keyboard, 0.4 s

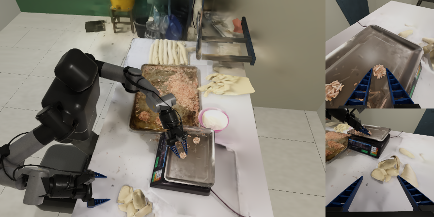R -252 998 407, 78 59 22, 28 -1 -96, 101. L 100 1038 603, 38 65 -66, -87 0 -50, 38. Camera 1155, 0 75 66, 100 0 0

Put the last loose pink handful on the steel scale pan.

L> a14 r43 w55 e1
